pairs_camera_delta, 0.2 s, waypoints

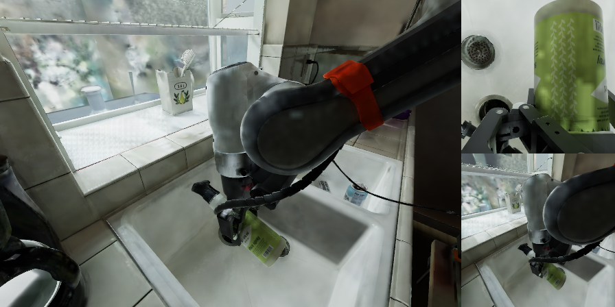R 34 177 437, 11 90 42, -59 40 -70, 67. Camera 396, 1 -85 -53

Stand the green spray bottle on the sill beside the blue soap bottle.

position x=+1 y=-73 z=-34 rotation rx=+8.5 ry=-10.6 rz=+5.8 grip=-40
